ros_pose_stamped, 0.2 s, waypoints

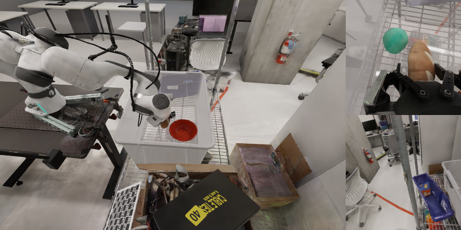R 693 41 34, -10 52 -85, 98 22 2, 80. Camera 844 -593 720, -10 70 -71, 99 14 0
pose: {position: {x: 0.6933, y: 0.0413, z: 0.0341}, orientation: {x: -0.598, y: -0.752, z: -0.178, w: 0.210}}
gripper: {position: 0.0803}

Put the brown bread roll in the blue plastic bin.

pose: {position: {x: 0.7032, y: 0.0423, z: 0.0267}, orientation: {x: -0.588, y: -0.760, z: -0.186, w: 0.206}}
gripper: {position: 0.0400}
